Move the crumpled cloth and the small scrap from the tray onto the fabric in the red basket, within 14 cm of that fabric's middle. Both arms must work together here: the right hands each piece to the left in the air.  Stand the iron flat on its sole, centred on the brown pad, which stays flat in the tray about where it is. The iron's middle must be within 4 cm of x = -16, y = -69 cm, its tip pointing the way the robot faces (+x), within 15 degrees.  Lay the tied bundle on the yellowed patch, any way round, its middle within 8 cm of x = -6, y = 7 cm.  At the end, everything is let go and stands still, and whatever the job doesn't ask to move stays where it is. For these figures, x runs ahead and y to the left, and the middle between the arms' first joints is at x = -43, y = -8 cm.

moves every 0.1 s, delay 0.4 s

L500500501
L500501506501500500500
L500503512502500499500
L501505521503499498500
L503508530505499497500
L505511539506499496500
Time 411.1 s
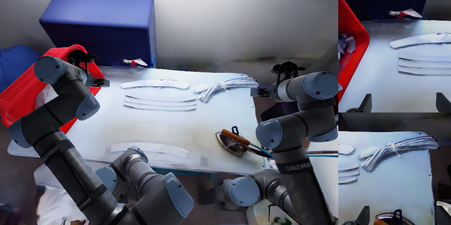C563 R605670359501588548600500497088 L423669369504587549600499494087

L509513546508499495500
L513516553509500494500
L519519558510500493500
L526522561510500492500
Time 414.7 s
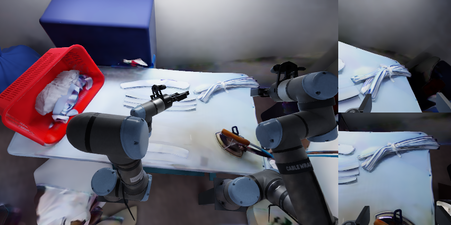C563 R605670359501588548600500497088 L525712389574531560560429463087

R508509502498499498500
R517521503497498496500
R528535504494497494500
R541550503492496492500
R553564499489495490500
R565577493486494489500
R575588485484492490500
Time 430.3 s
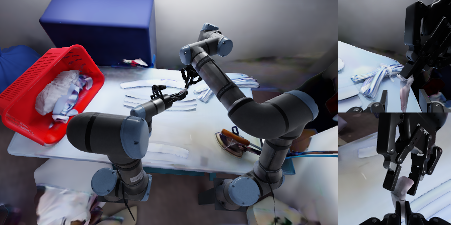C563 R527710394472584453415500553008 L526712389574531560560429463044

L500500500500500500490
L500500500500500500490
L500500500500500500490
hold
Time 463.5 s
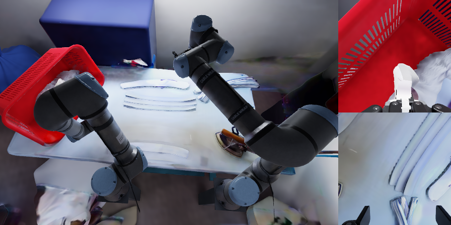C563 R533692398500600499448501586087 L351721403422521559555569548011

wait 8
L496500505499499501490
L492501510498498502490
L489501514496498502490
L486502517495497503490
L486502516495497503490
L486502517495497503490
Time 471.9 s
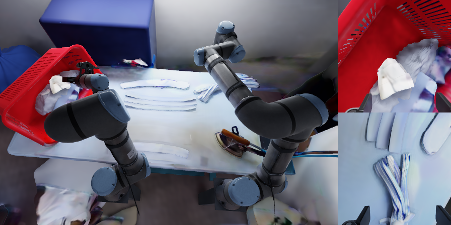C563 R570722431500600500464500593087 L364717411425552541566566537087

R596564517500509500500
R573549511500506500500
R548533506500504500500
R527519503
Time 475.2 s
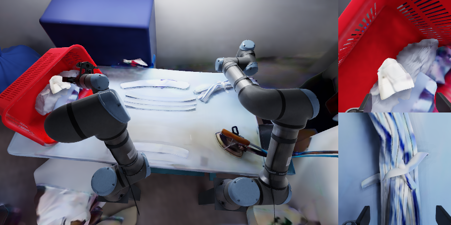C563 R612762447500600500480500598087 L364717411425552541566566537087

R500502501
hold
R500498500
R500497500
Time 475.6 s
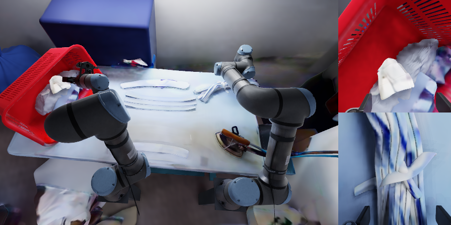C563 R612769447500600500480500598087 L364717411425552541566566537087

R500497500
R500497500
R500497501
R500497501
R500497501
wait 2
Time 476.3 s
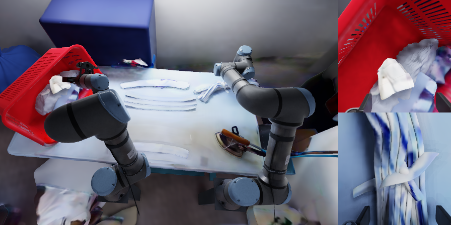C563 R613770447500600499480501598087 L364717411425552541566566537087

hold
hold
hold
R500501500500500500460
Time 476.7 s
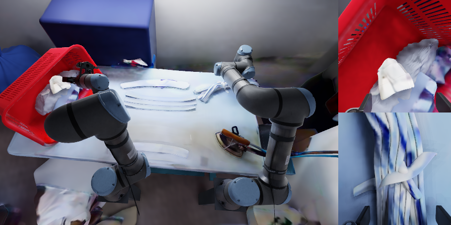C563 R612770447500600500480500598087 L364717411425552541566566537087

R500501500500500500460
R500501500500500500460
hold
R500501500500500500460
R500501499500500500460
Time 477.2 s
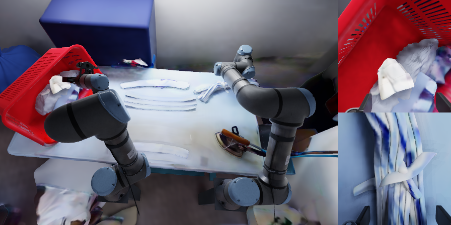C563 R612769447500600500480500598087 L364717411425552541566566537087

R500501499500500500460
R500501499500500500460
R500495499500500500460
R500488499
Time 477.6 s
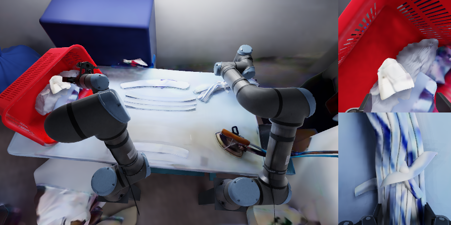C563 R612769447500600500480500598057 L364717411425552541566566537087

R500471499
R500455500
R500441502
R500433502
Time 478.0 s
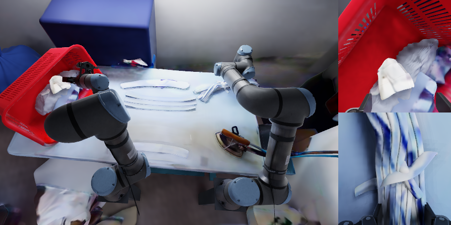C563 R612769447500600500480500598057 L364717411425552541566566537087

R500447501
R500462501
R500477501
R500487501
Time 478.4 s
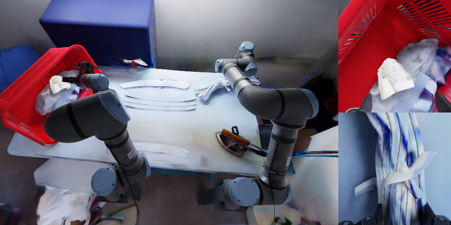C563 R613761447500600500480500598057 L364717411425552541566566537087

R500492501
R500494501
R500496501
R500497501
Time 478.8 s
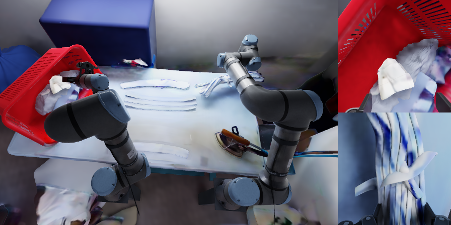C563 R613751447500600500480500598057 L364717411425552541566566537087

hold
hold
hold
hold
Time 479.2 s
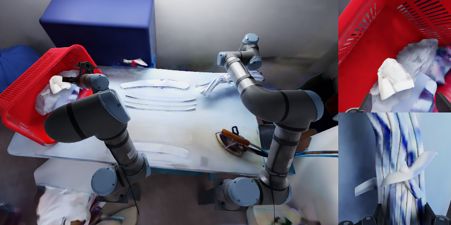C563 R613750447500600500480500598057 L364717411425552541566566537087

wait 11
R496502499
R482502499500501500490
R462503497500502500490
R436504494500504500490
R411504490500506500490
R387505483500508500490
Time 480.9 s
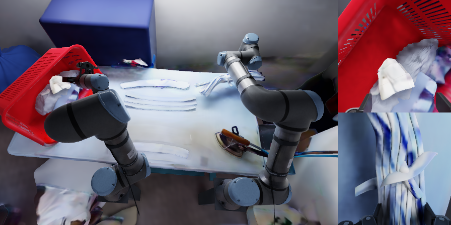C563 R612750447500600500480500598057 L364717411425552541566566537087

R367507473500509500490
R393505476500507500490
R383506466501508500490
R374507455501509500490
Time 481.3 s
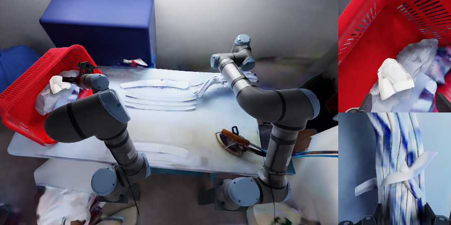C563 R599751445500600500482500598057 L364717411425552541566566537087

R399505462501507500490
R387506449500508500490
R380508437500509500490
R404506447500508500490
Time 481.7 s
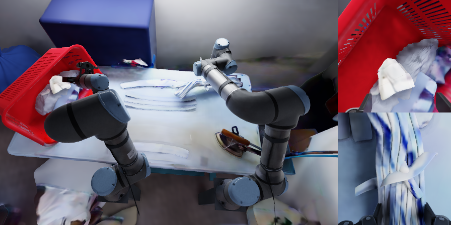C563 R570753439500600499489501599057 L364717411425552541566566537087

R395507433500509500490
R393508422501509501490
R415506435501507501490
R412507424501508501490
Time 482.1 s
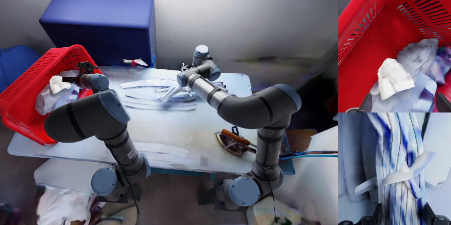C563 R543756427501600499495501600057 L364717411425552541566566537087

R414508416500509500490
R414509407500509500490
R434506425500508500490
R440506425500507500490
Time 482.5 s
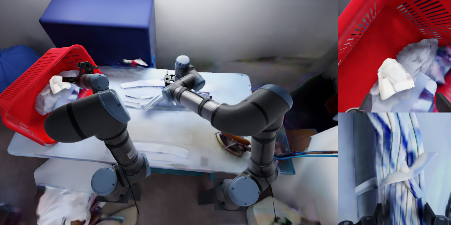C563 R519758411500600500502500600057 L364717411425552541566566537087

R448506428500507501490
R453505430500507501490
R461505437500506501490
R471503452500504500490
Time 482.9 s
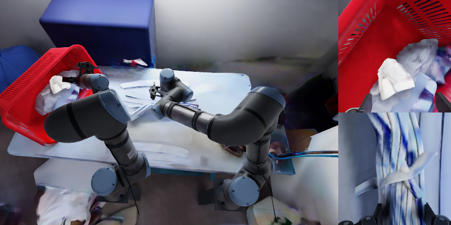C563 R499760391501600500509500600057 L364717411425552541566566537087

R482501468
R489500482
R494499491
R497498496
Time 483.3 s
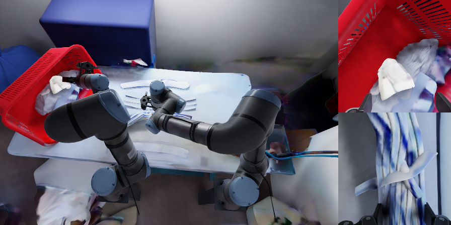C563 R488762374500600499514501599057 L364717411425552541566566537087

R498498498
R499498499
R499498500
hold
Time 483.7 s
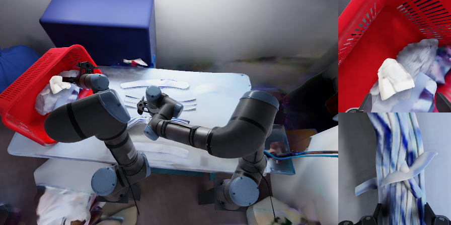C563 R485763368501600499515501599057 L364717411425552541566566537087

hold
hold
hold
hold
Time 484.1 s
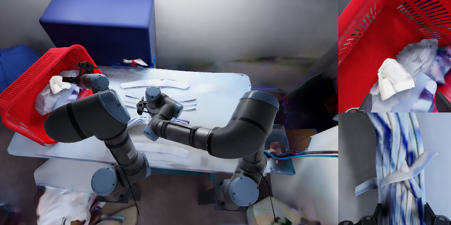C563 R485762368501600499516500599057 L364717411425552541566566537087

R500507501
R500520501
R500527500
R501526499
R502519499
R502512499
R502507499
R502505499
R501504499
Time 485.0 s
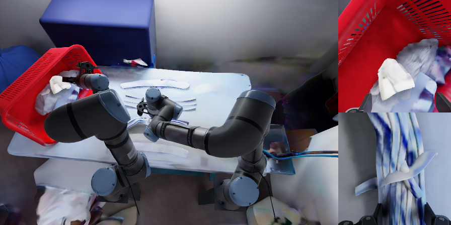C563 R484766368500600500516500599057 L364717411425552541566566537087

R501503500
R501502500
hold
hold
